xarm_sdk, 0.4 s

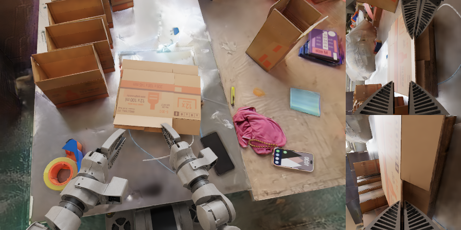R 514 -41 124, 89 25 -39, -42 8 -90, 2. L 477 105 200, 76 -45 -46, -47 11 -88, 24. Camera 255 49 903, 36 -15 -92, -17 -98 9
right.set_servo_cartesian([514.4, -41.4, 123.7, -113.4, 10.3, -79.0])
right.set_gripper_position(15)
left.set_servo_cartesian([477.0, 105.2, 199.7, -117.8, -7.6, -116.8])
left.set_gripper_position(172)

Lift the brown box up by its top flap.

right.set_servo_cartesian([518.9, -43.8, 154.3, -118.7, 12.9, -80.1])
right.set_gripper_position(5)
left.set_servo_cartesian([486.5, 92.9, 202.8, -117.4, -7.3, -116.6])
left.set_gripper_position(166)
